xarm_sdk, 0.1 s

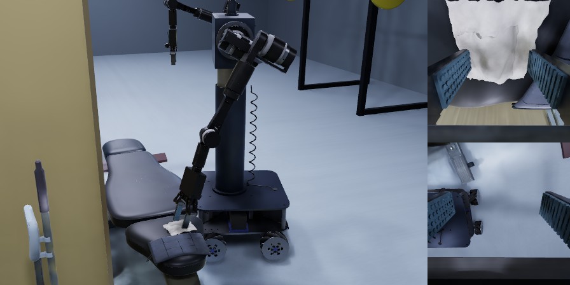R 350 -502 405, 1 1 -100, -3 -100 -1, 84. L 295 720 28, 30 16 -94, -47 88 0, 61. Base. Camera 244 2210 888, -5 -94 -34, -100 5 0
right.set_servo_cartesian([350.4, -501.6, 405.2, -179.7, -0.3, -1.7])
right.set_gripper_position(850)
left.set_servo_cartesian([295.1, 719.8, 27.6, 179.9, 20.0, -151.7])
left.set_gripper_position(614)
base.move(0.0, 0.0, 0.0)

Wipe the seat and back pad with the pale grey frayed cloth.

right.set_servo_cartesian([350.4, -501.7, 405.2, -179.7, -0.4, -1.8])
left.set_servo_cartesian([295.2, 719.7, 27.7, 179.9, 20.0, -151.8])
left.set_gripper_position(607)
